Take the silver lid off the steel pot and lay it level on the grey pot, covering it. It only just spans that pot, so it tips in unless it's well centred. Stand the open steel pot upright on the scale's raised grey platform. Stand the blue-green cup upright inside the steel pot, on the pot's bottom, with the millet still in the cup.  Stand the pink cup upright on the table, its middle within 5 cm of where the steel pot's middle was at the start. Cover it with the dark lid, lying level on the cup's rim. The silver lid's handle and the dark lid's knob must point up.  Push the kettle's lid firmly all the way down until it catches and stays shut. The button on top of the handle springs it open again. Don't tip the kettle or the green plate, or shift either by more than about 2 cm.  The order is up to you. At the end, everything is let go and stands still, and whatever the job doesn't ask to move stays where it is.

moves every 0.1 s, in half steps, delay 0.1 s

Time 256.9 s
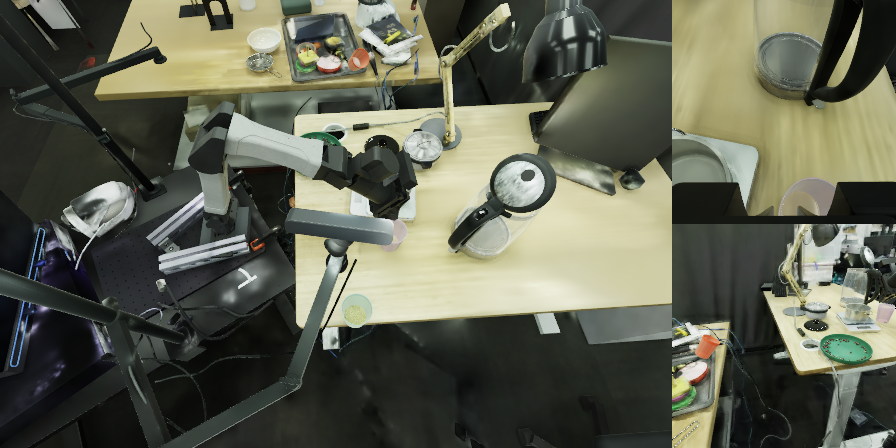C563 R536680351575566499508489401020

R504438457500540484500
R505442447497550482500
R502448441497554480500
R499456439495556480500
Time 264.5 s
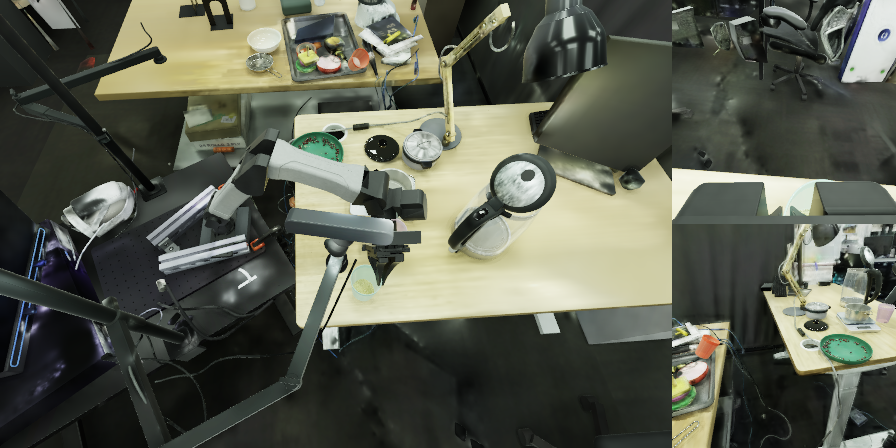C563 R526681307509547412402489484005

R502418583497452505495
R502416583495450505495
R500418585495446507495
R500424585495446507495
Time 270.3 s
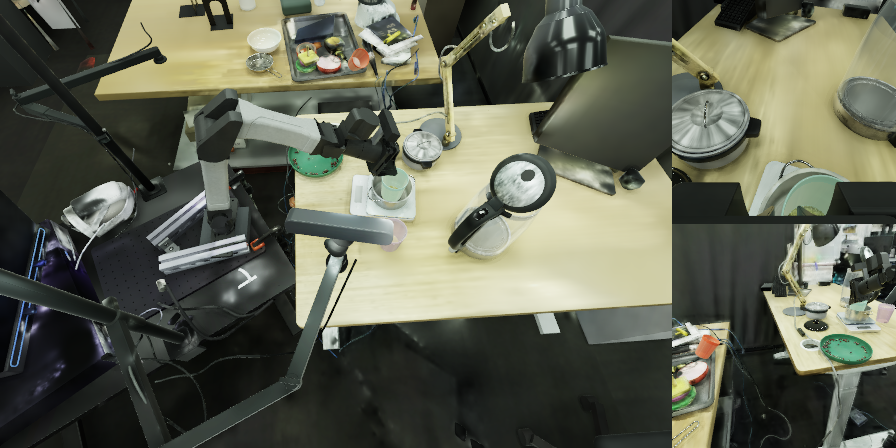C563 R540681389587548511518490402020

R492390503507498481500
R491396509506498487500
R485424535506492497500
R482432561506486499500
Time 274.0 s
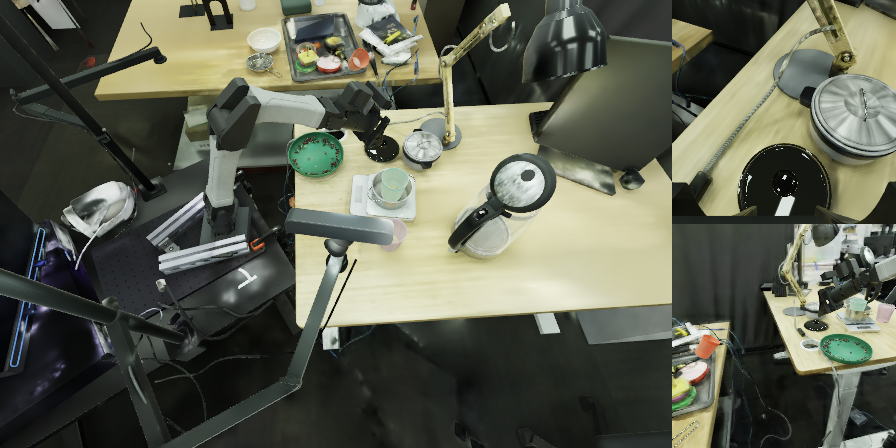C563 R529691428570559541552499415050

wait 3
R511506505504500497500
R522512511505500493500
R529528518505500491500
R533542518505500491500
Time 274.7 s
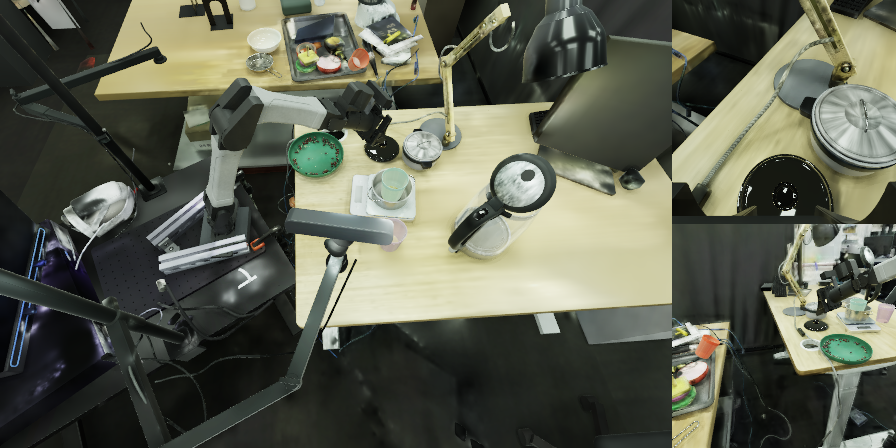C563 R532690430572554543552499414050

R524550515
R518552510
R509548505
R504540501498500502500
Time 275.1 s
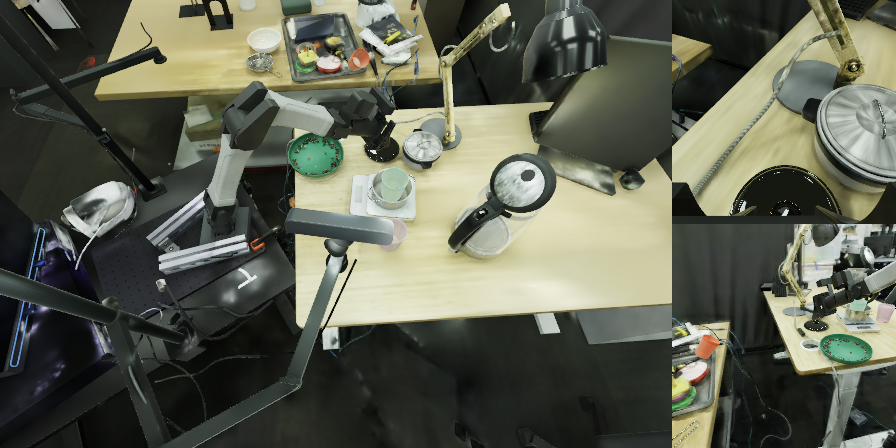C563 R537698433574551544552499414050

R500526498
R495516497
R495510497
R495510497
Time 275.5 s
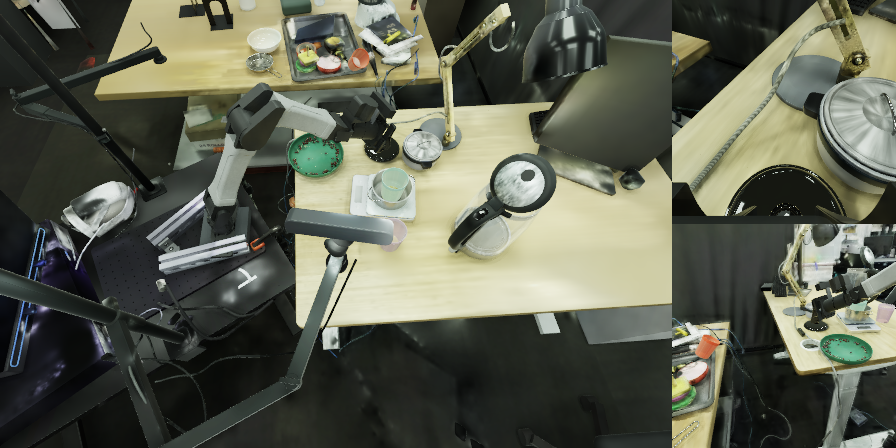C563 R538701433574551544552499414050

R495510497
R495510497
R495510497498500502460
R495510497498500502460
R495510497498500502466
R495510497496500503475
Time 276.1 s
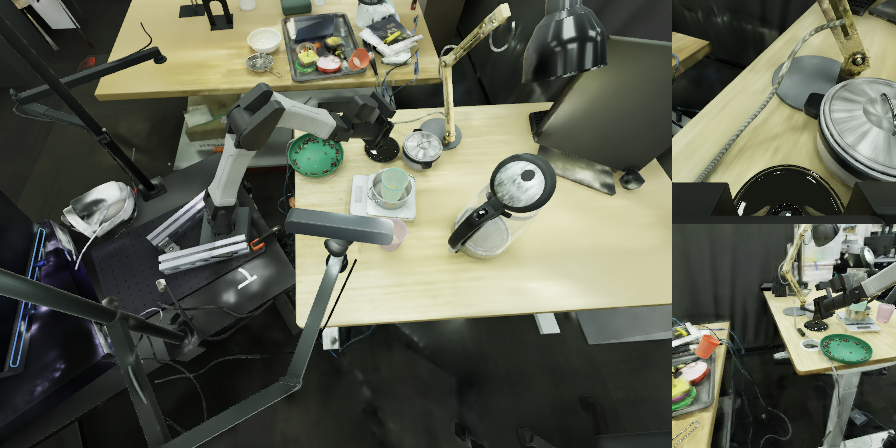C563 R538701433574551544552499414026

R495510497496500503475
R495510497498500502475
R494490503500498500490
R491470509501498496490
R490442514503496493490
R488414518505496491490
R486392500507502491490
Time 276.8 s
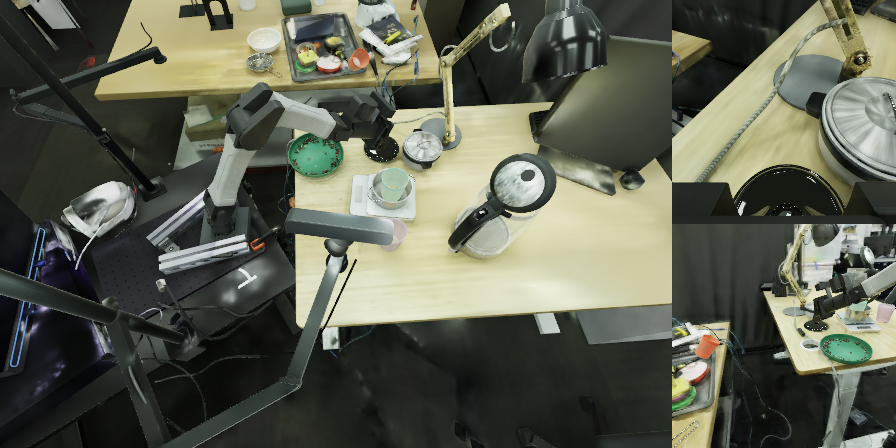C563 R536701434572553544553499415026

R491368481508510487490
R491356463510516484490
R486356447510520484490
R479378434507524489490
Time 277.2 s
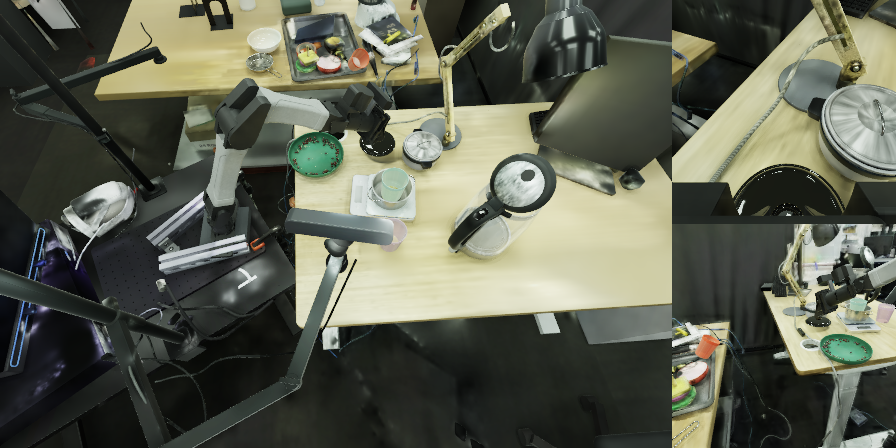C563 R532688432574552543551500414026

R473404425503526493490
R472420419503530495490
R471422413503532495490
R475420407503532493490
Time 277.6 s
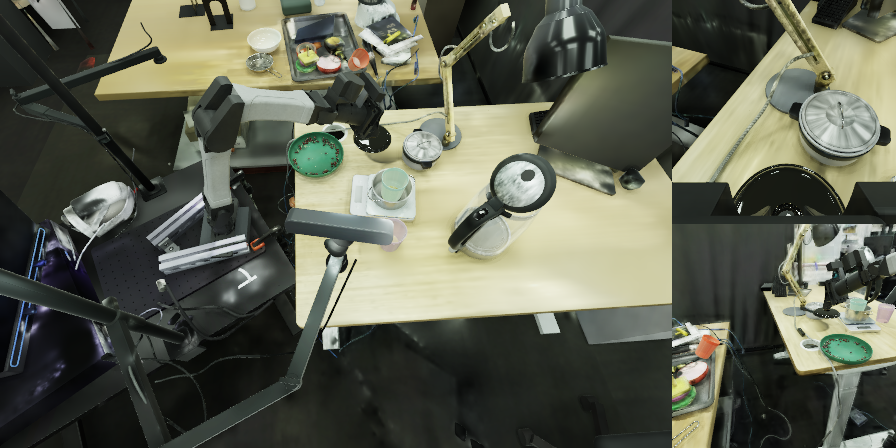C563 R526680423576554535542499409026

R476418404505532491490
R482422402505534491490
R483430397503534493490
R489440394503532493490
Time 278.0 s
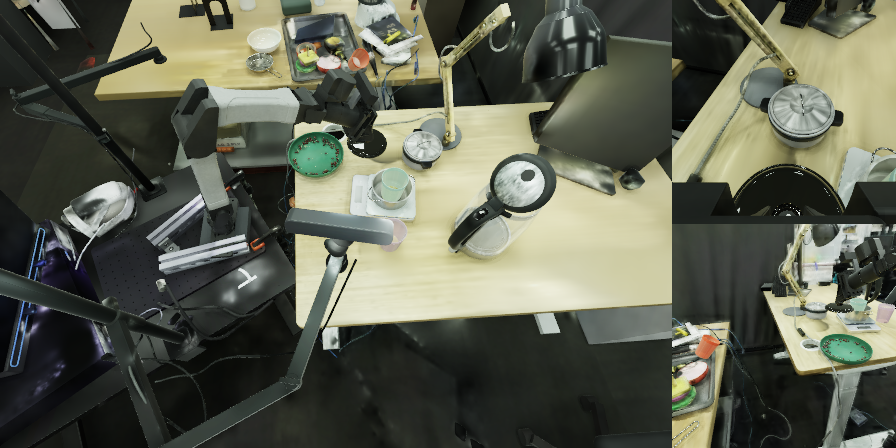C563 R522672411580554525530499405026

R493444394503532493490
R497450393503530493490
R499454395503528493490
R503460395503526493490
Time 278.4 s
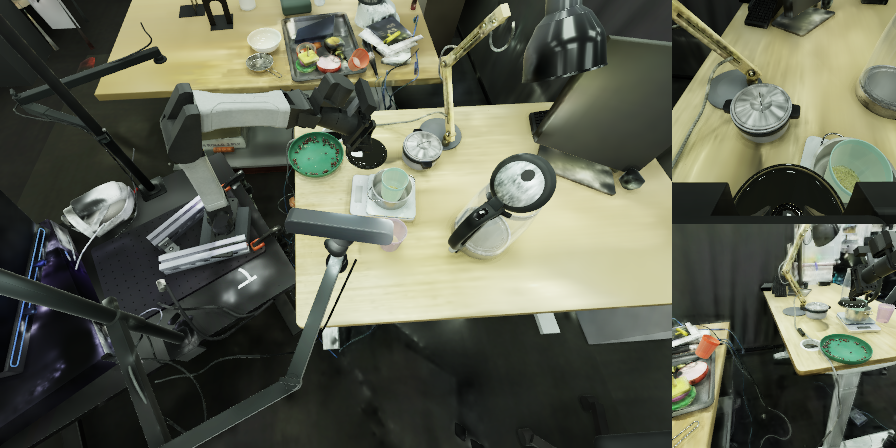C563 R522669399582555516519499402026

R507464396501526494490
R510468400501524494490
R512470403501522494490
R517470405501520492490
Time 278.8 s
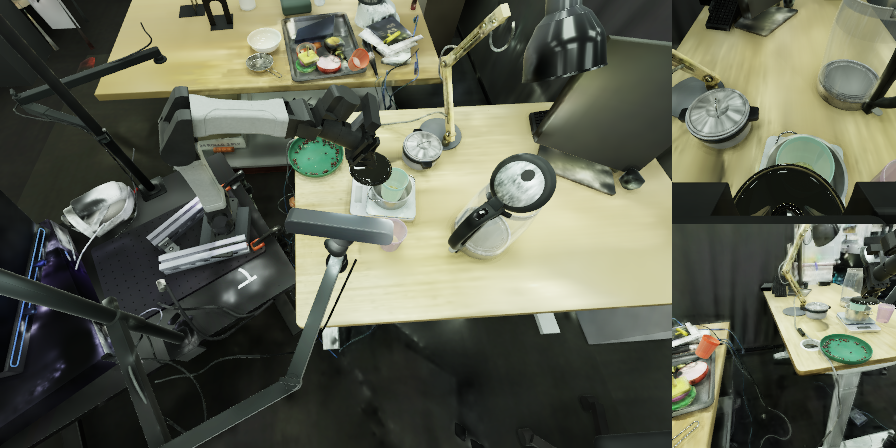C563 R525668382583556503505499400026

R519472408501518492490
R522476412501516492490
R528478415501514492490
R532482415499512492490
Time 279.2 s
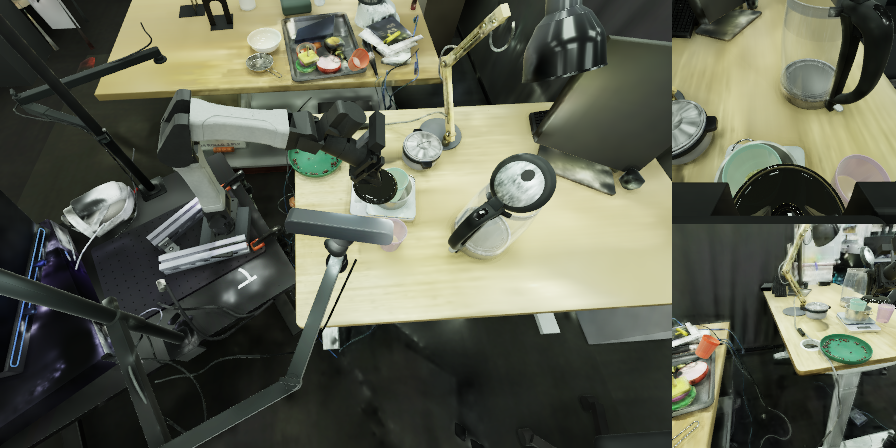C563 R528668367583555494493500400026

R537486416499512492490
R541480417499512490490
R543474419498512488490
R543478419498512488490
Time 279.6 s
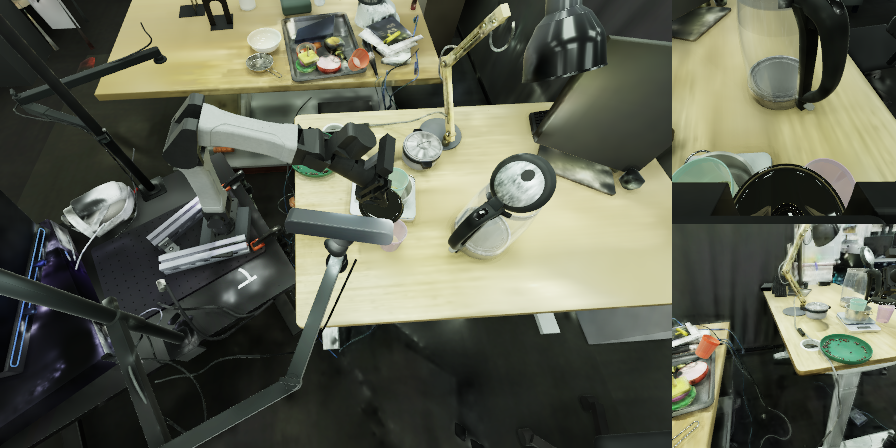C563 R532672354581557487484499401026

R540484424498510488490
R528480443499506490490
R521488463497504490490
R521490477496500488490
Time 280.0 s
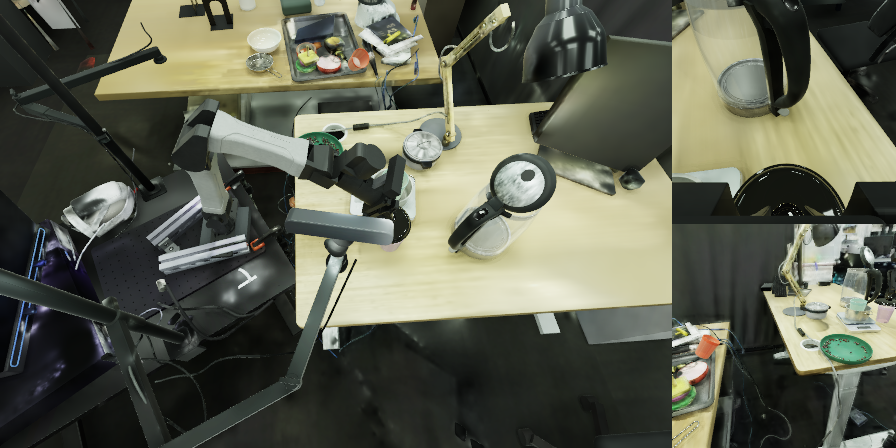C563 R536676345581556482479500402026

R515498480497500490490
R505508481
R497518482
R496520484
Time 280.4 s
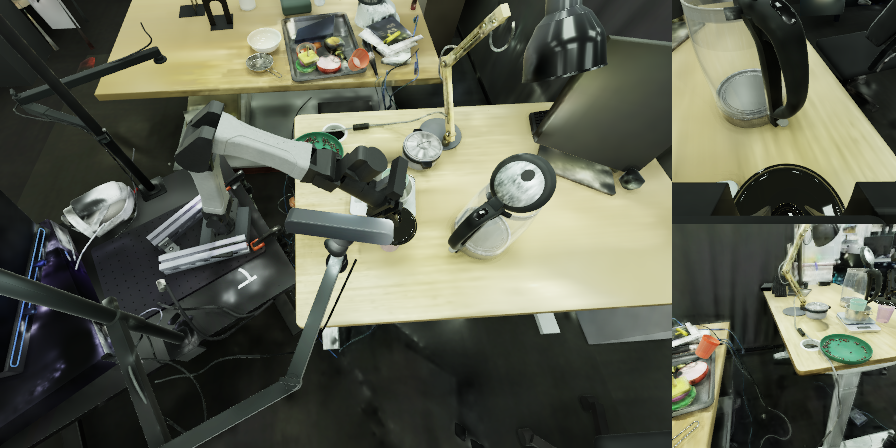C563 R538676345583553482479500402026

R496518484
R496516484
R496516484
R496516484
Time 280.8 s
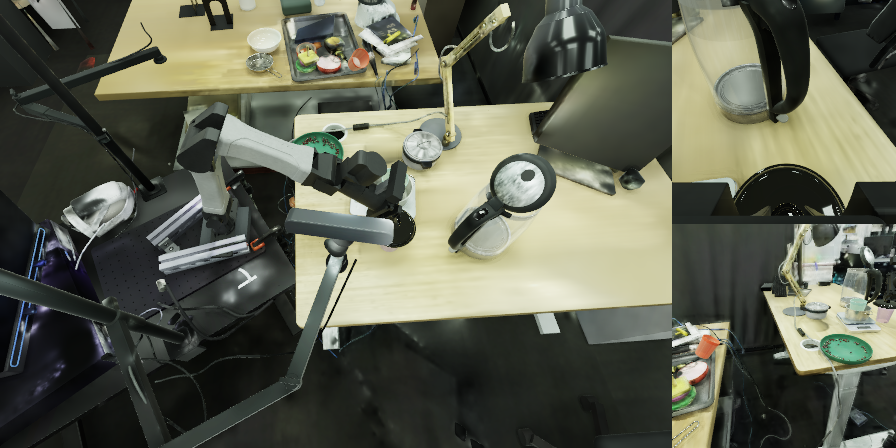C563 R538679345583553482479500402026

R496512484
R496506484
R494506485
R494506487
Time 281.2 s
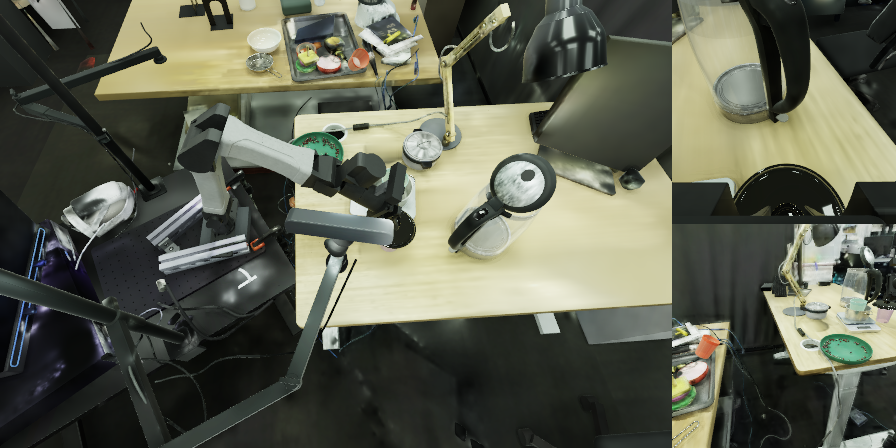C563 R539680345583552482479500402026

R494506485
R494508487
R493508491
R493506495
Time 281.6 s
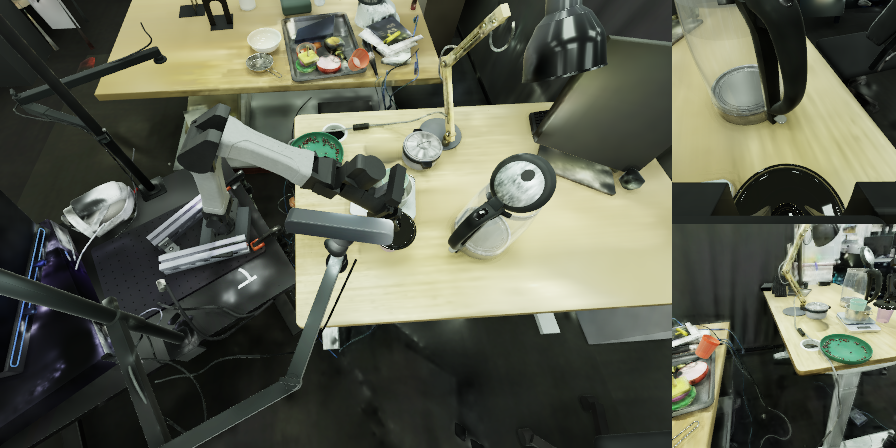C563 R539680344584551482479500402026

R493506497
R493506497
R493502497
R493500497
R493500497500502500520
R493500497500502500520
R493500497500502502519
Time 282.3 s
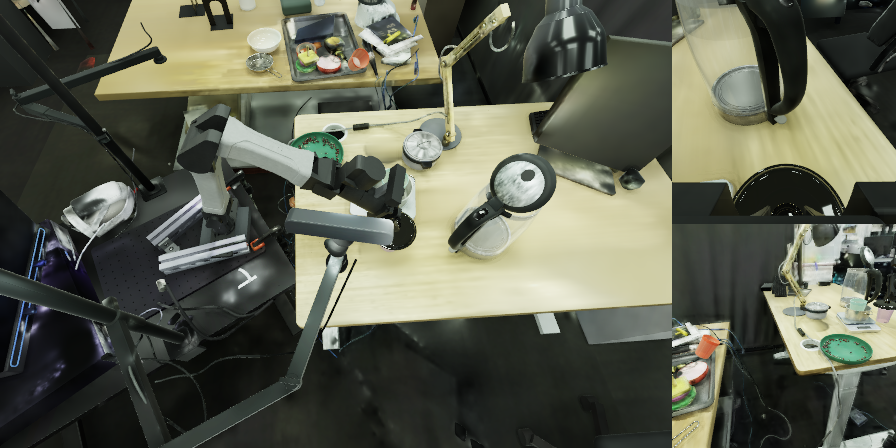C563 R538682343583553482479500402045

R502484500
R504482501
R504482501
R504482501
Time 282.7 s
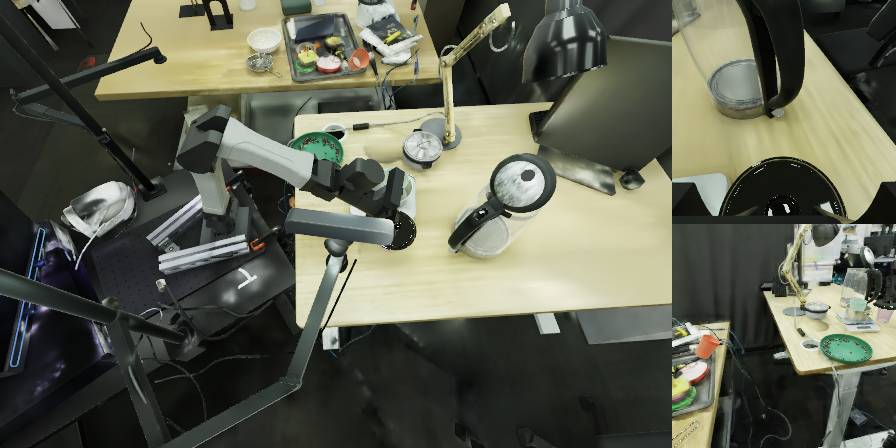C563 R538682343583553482479499402046

R504484501
R502464502499500490500
R500444502498500486500
R500418502497500482500
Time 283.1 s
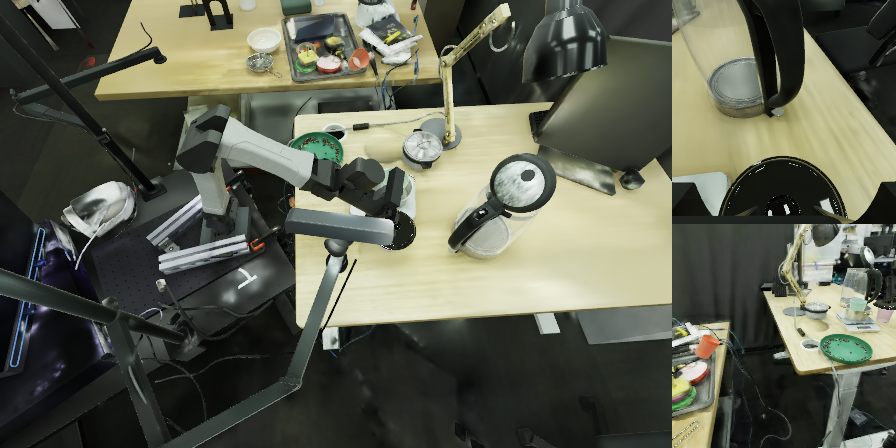C563 R537682343583553482479499402046

R502396502499500480500
R518382501497498476500
R536372501496494470500
R548374499495490468500
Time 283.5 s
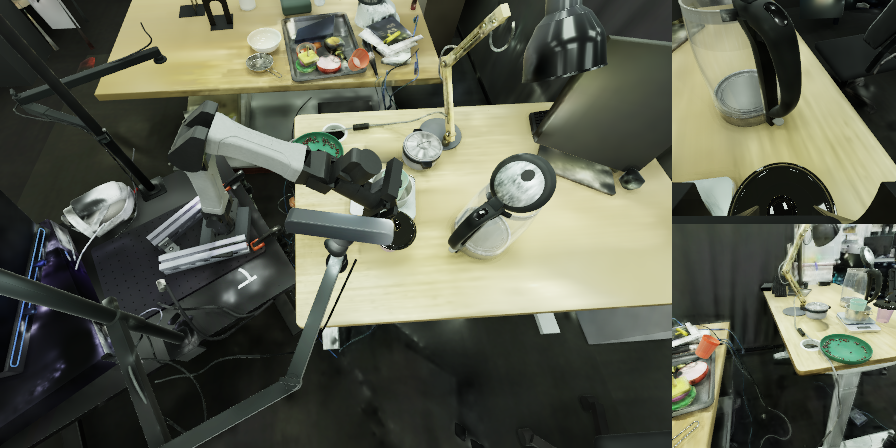C563 R537672343585550482479500402046

R549382501494488469500
R555390500494486469500
R559402504494484469500
R566410507494482471500
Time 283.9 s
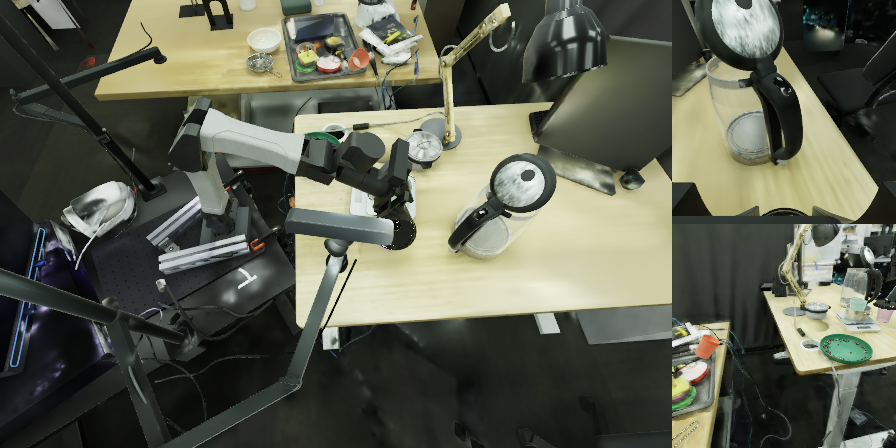C563 R544656342591537484482500402046

R568426509494482475500
R570434510497484476500
R570432510497484476500
R570428510496486474460
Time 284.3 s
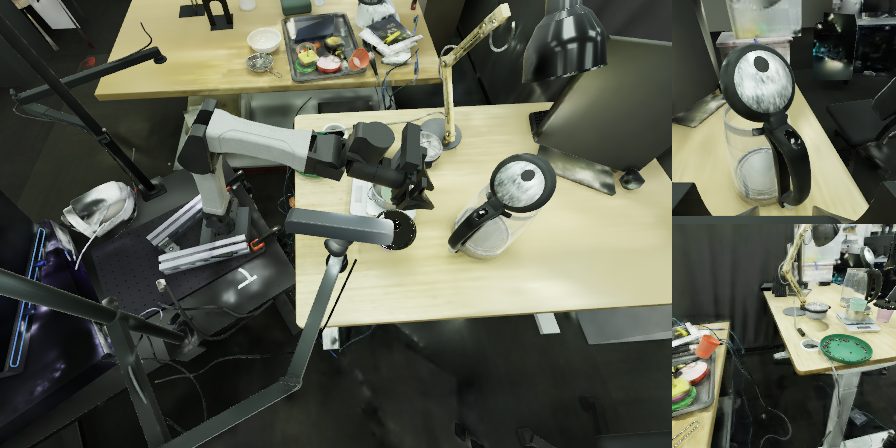C563 R554643343597524489489500401046

R570426510496486472460
R571428514496486474470
R573434516497486476492
R576440522499486476500
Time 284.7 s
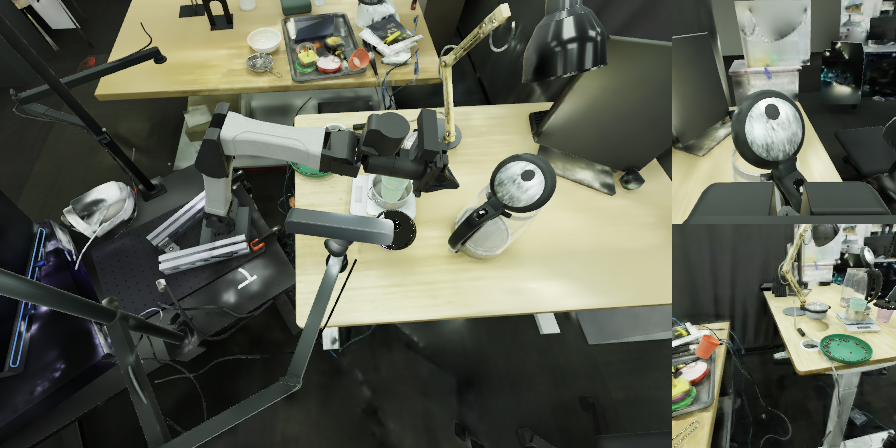C563 R565632344599511494494500400000

R576446525499486476500
R573468532499488482500
R572488536500490486500
R567510543499492490500
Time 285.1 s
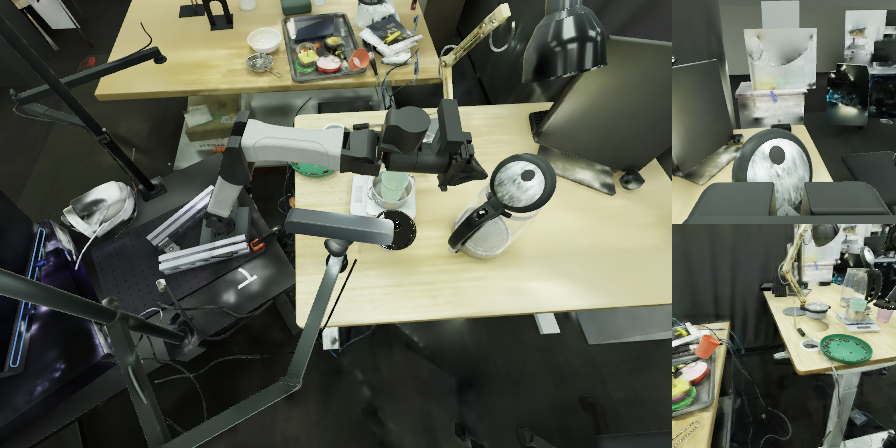C563 R576626344600502496496500400000

R564526553499492494500
R558530552499494496500
R553524545499496496500
R548522536
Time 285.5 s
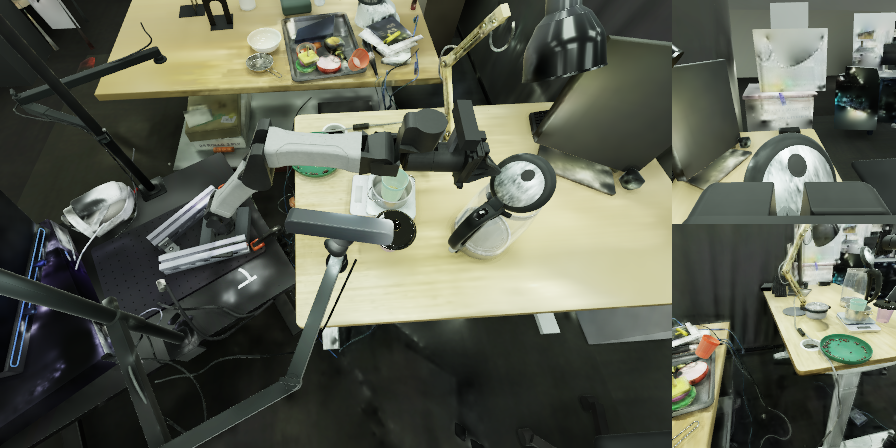C563 R584631350600502500500500400000

R545520532
R545526534
R544532536500500500500
R534530529
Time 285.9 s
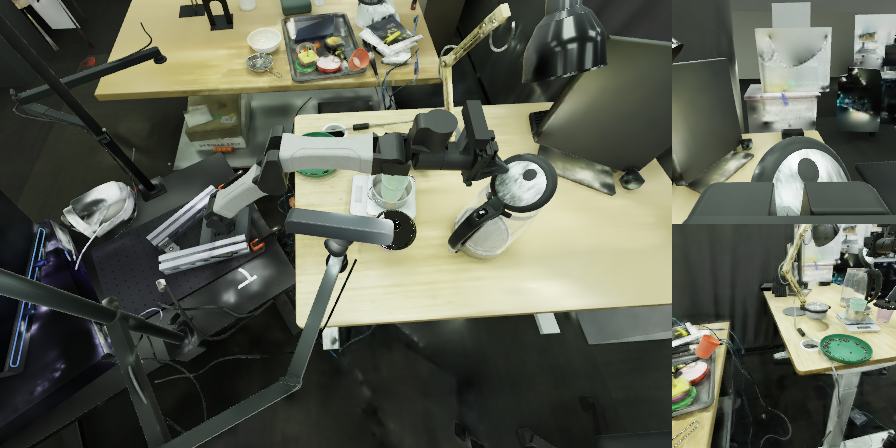C563 R590634353600501500500500400000

R530532526
R526534525500498500500
R526534525
R523534523500500502500
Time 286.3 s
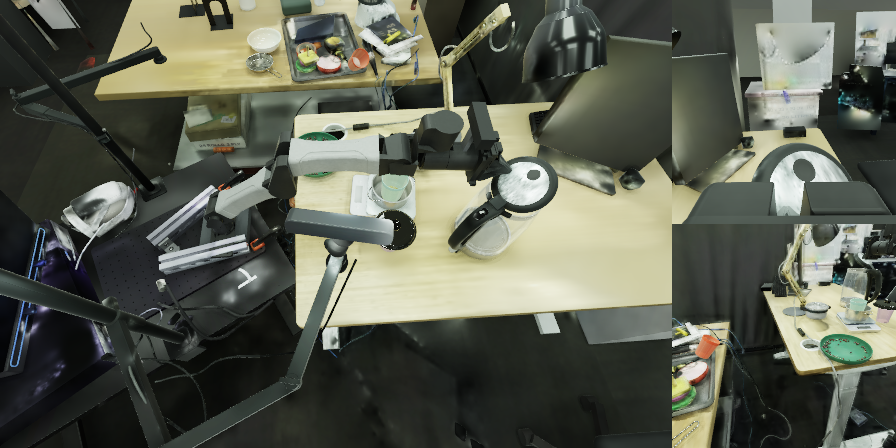C563 R593636355600502500500500400000

R519534522
R517534520500500502500
R517534518
R517540518501498504500
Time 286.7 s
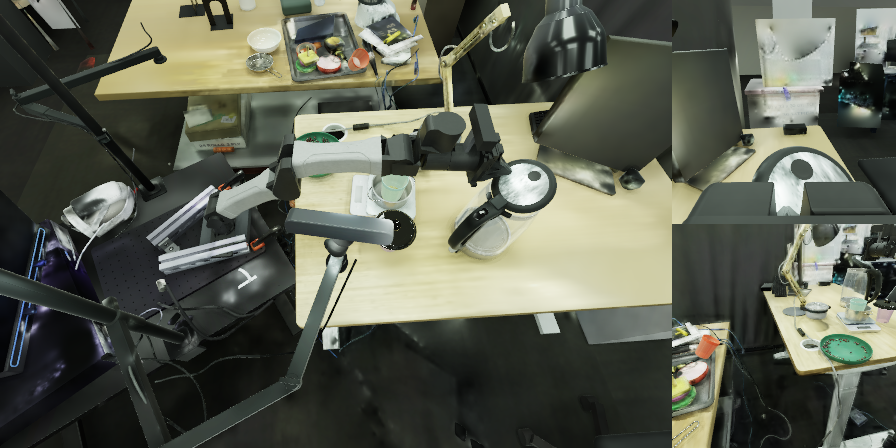C563 R594638355600503500500500400000

R519542520
R517538518
R515530518
R513524518
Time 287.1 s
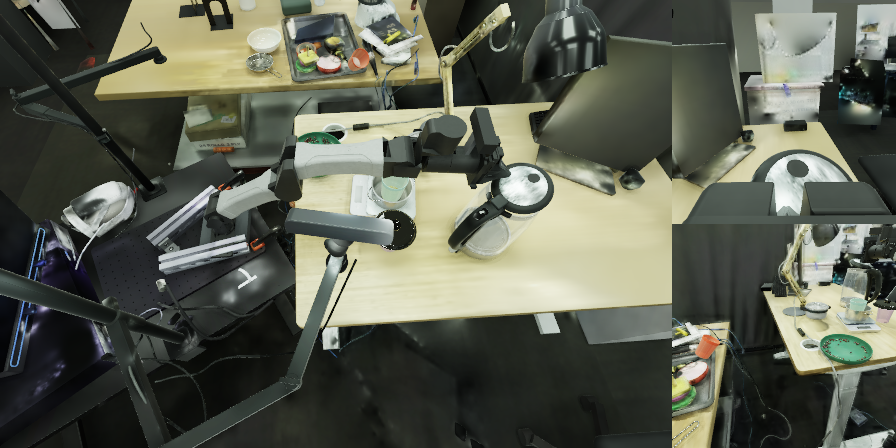C563 R594641356600504500500500400000

R513522518
R513522518
R513522518
R510520517
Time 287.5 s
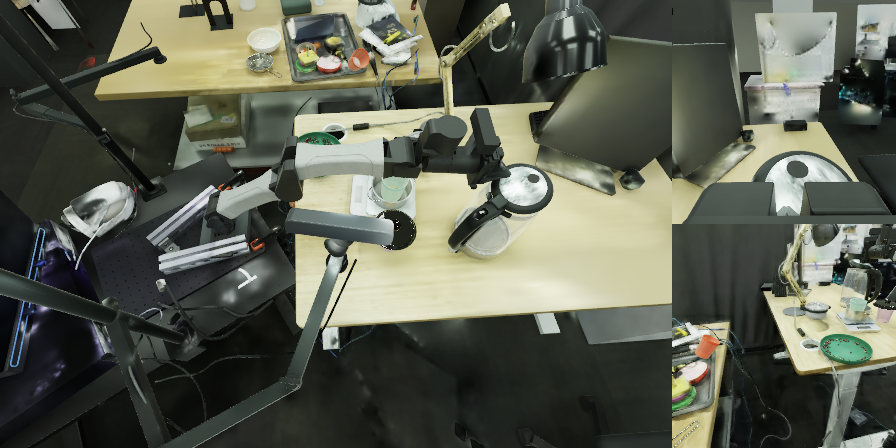C563 R595641356600504499499500400000

R508516515
R506518511
R503516510
R503518508
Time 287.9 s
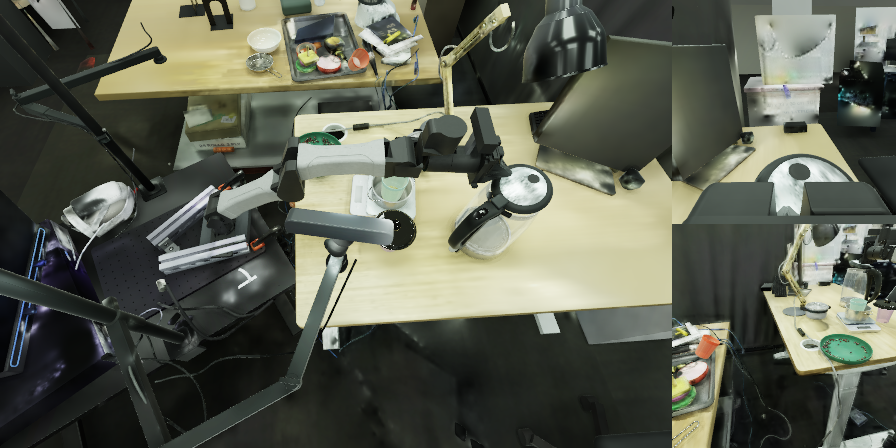C563 R596641357600503499499500400000

R503518506
R503516506
R503516504
R501516504
R501514504
R501516504
R501514504
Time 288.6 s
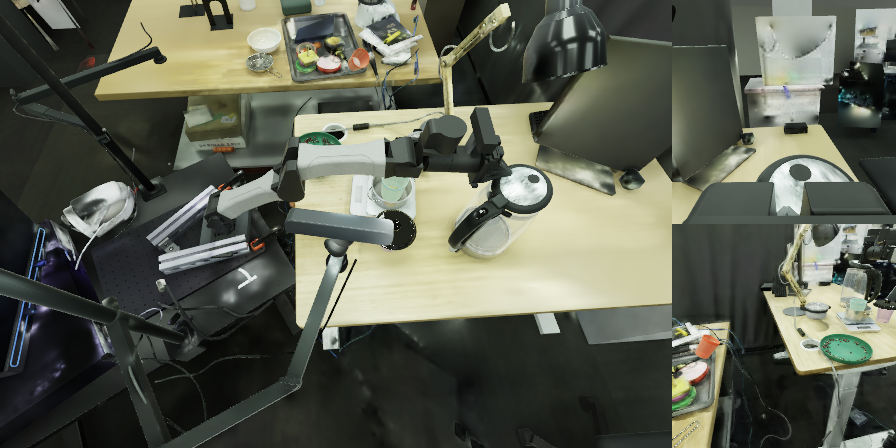C563 R596641357600502499499500400000

R501514504
R501514504
R500514502
R500514502
R500512502
R500512502
R500526502501500506500
R502540502499500510500
R502562502500500514500
R504582499501500518500
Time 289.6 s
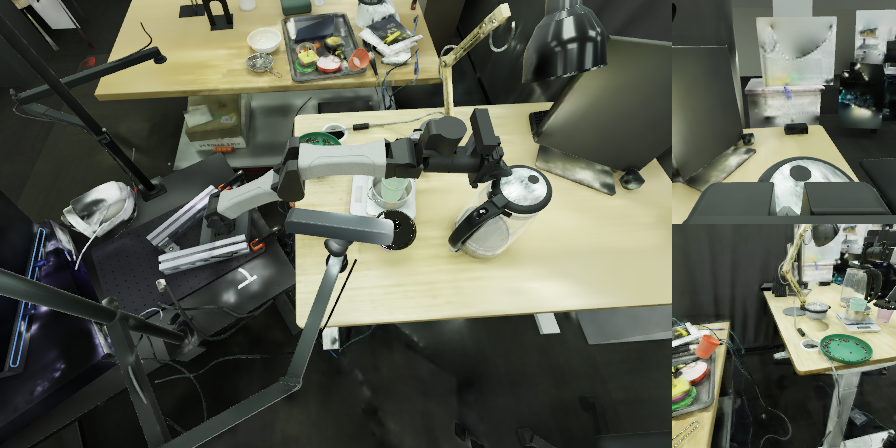C563 R596642357600502499499500400000

R506602501499500522500
R506618499500500526500
R506628497500500528500
R506632497500500530500
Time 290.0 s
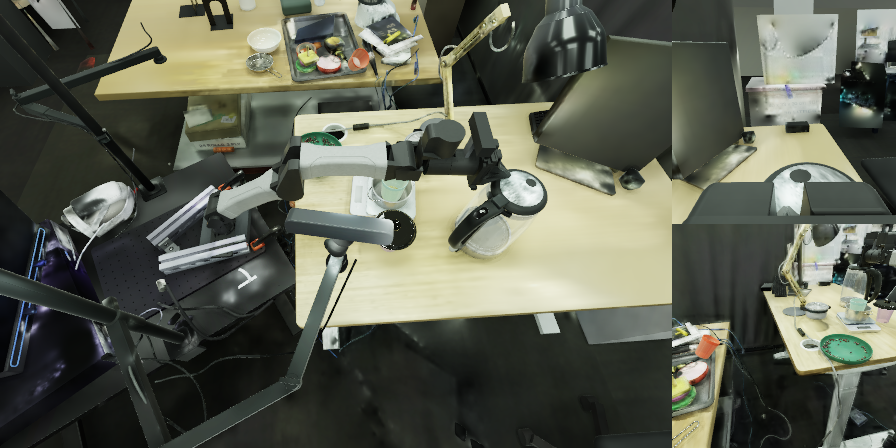C563 R597645358600501500500500400000

R505628495500500530500
R505628495500500530500
R505628495500500530500
R505628495500500530500
R503606495500500526500
R503586495499500522500
R501556496500500514500
R501528496499500508500
R497502496500500502500
R495472495499500496500
R491448495501500492500
R485420496500500486500
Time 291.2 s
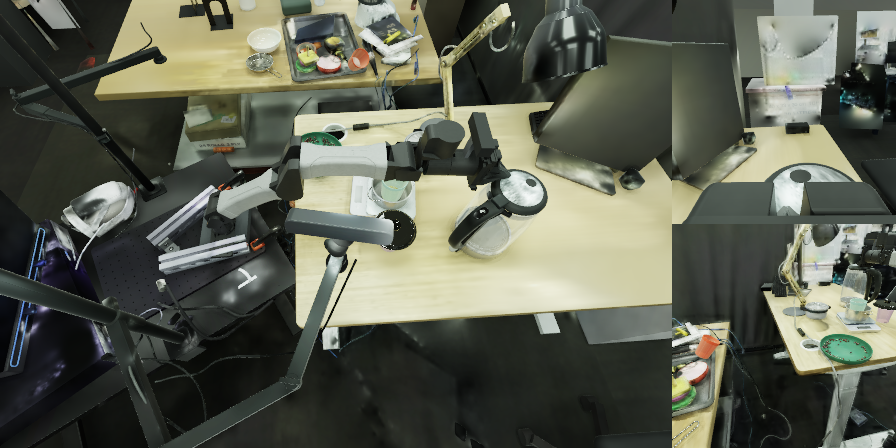C563 R597645358600502500500500400000

R475396493499500480500
R467372493501502478500
R440364492500502484540
R440364492500502484540
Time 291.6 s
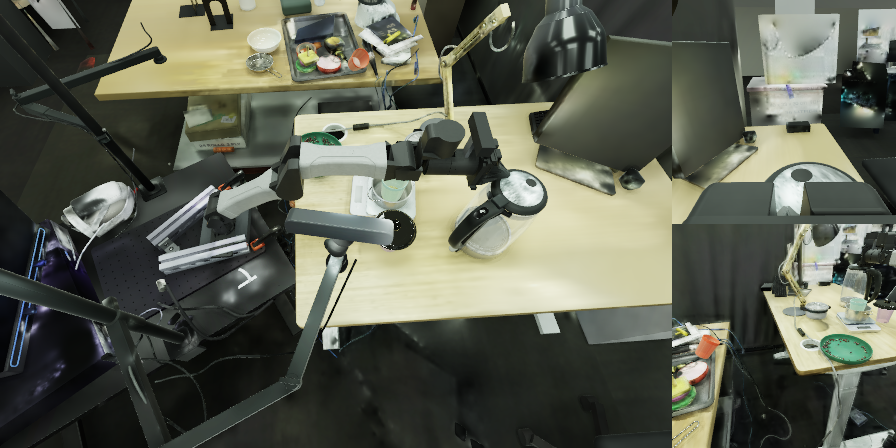C563 R596645359600503501501500400008

R450364487499502482540
R442356478500504484540
R446360473499506482522
R451352471501508476511
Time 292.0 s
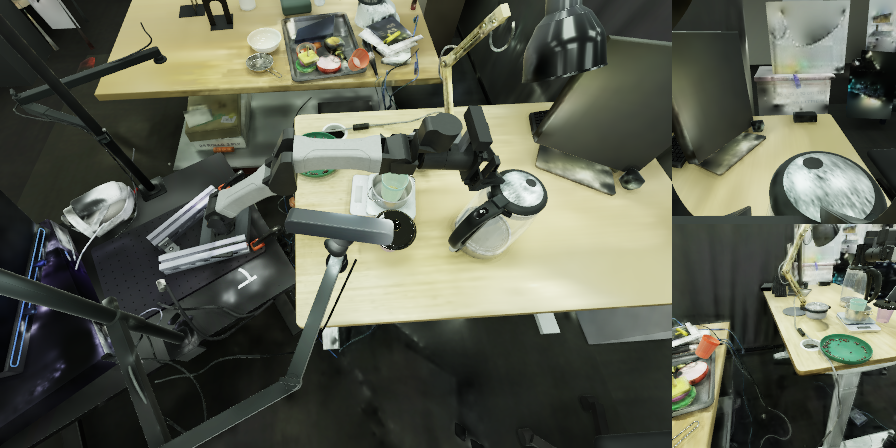C563 R591644362599510504504500400073

R461358467500510474500
R467364468500510474500
R467364468500508474500
R467364468500508474500
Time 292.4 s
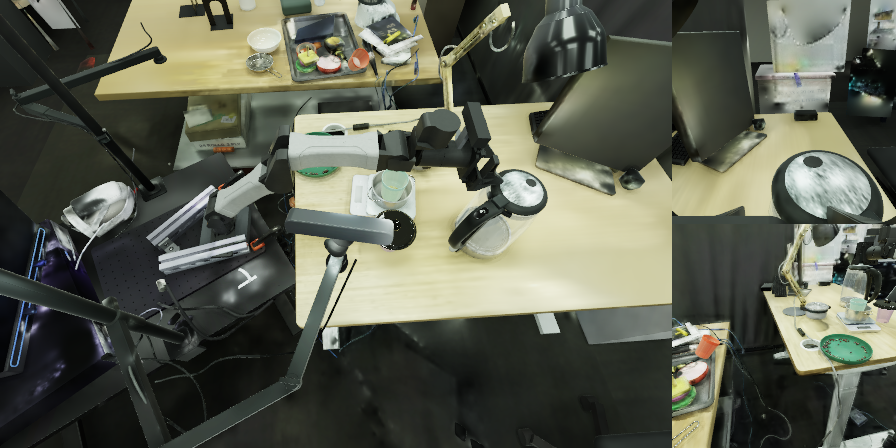C563 R590643362599510504504500400071

R466366471501508476500
R450378475500508484500
R442406476499506494500
R444438478499506504500
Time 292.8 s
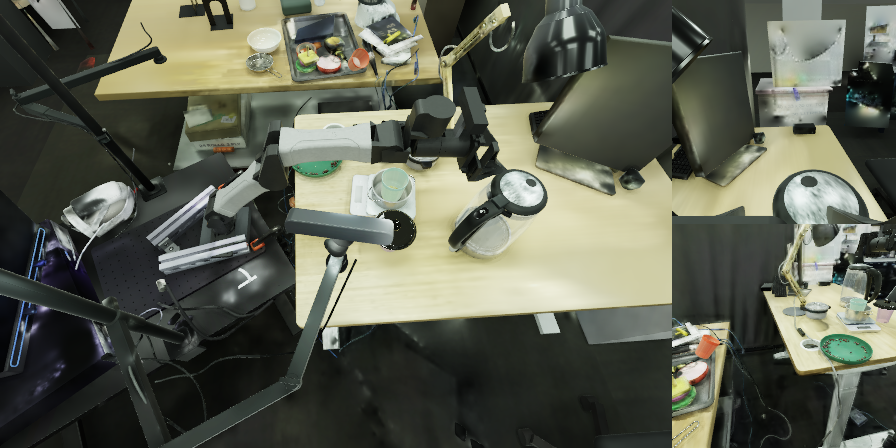C563 R585629361600504503503500400071

R454466478499506508500
R467484478499506508500
R473492480499506508500
R475488479499506506500
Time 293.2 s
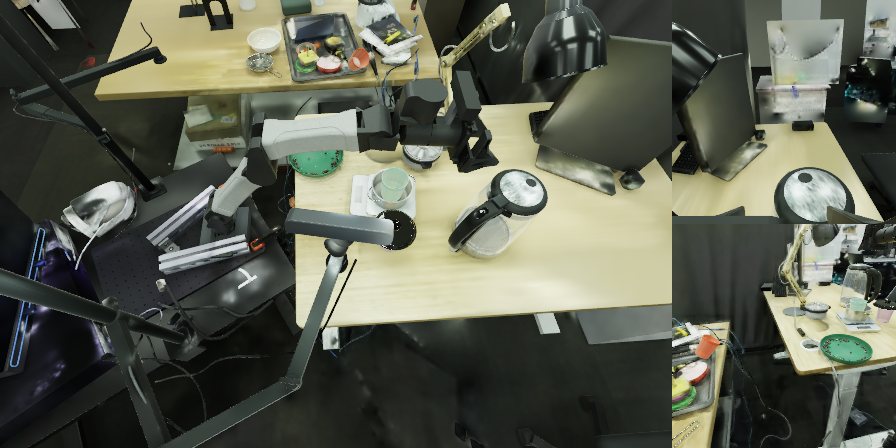C563 R580626361600509503503500400071

R473480480499506504500
R471474480
R471472480500504502500
R475474481
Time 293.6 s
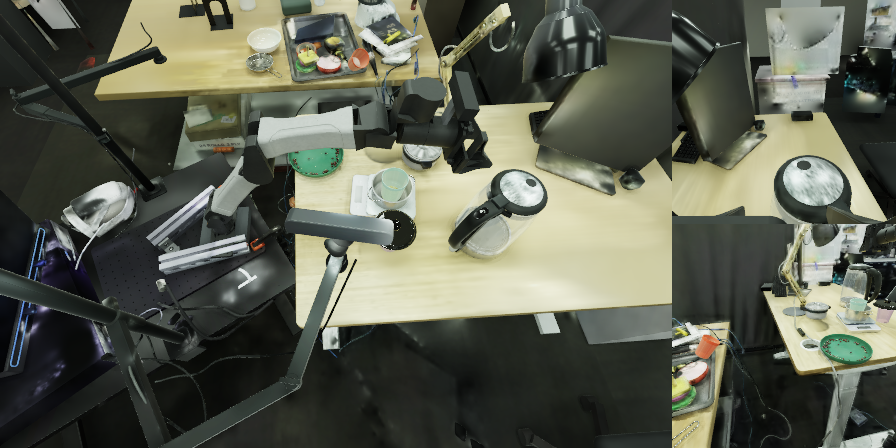C563 R576627361599514503503500400071

R483474482
R488472484499504496500
R488472484499504496500
R488470484499504496500
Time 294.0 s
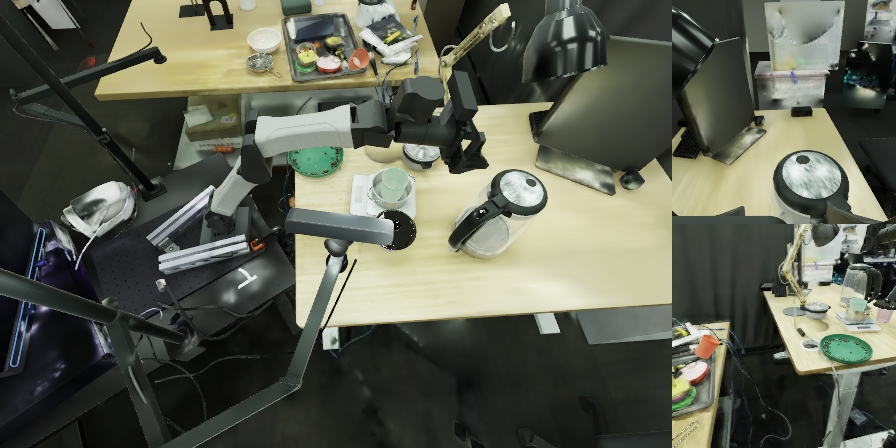C563 R576628360599516503503500400071

R488470484499504494500
R490470485499504494500
R492474489499504494500
R499488494
